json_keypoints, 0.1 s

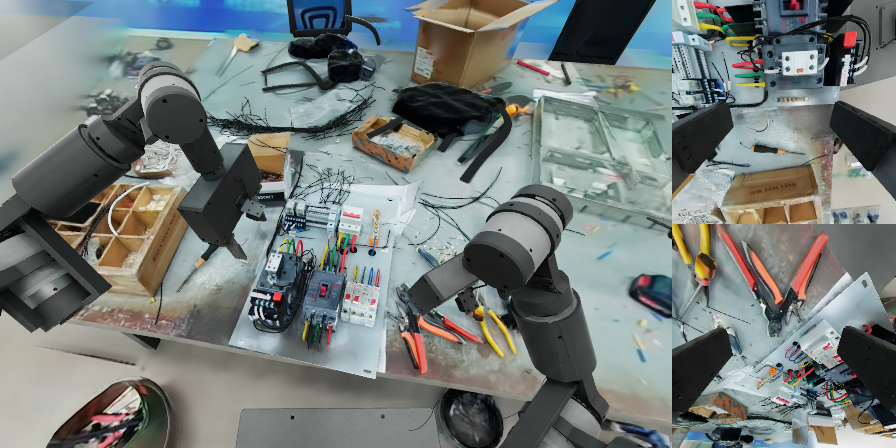R 407 -181 166, 15 9 -98, -50 86 0, 86. L 515 171 210, -4 -14 -99, -97 26 0, 86. Base. Head 0 52. Camera 151 2 718, 61 0 -79, 0 -100 0
{"right": {"points": [388.7, -191.6, 284.1, 433.5, -226.9, 165.9, 380.3, -135.2, 165.9]}, "left": {"points": [519.5, 187.6, 329.2, 464.1, 185.1, 210.3, 566.4, 157.5, 210.4]}, "base": [0.0, 0.0, 0.000], "head": [0.000, 0.905]}

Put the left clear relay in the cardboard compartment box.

{"right": {"points": [388.7, -191.7, 284.0, 433.3, -226.9, 165.7, 380.3, -135.1, 165.9]}, "left": {"points": [519.5, 187.5, 329.3, 464.1, 185.0, 210.4, 566.4, 157.4, 210.5]}, "base": [9.7, -3.2, 0.003], "head": [0.000, 0.903]}
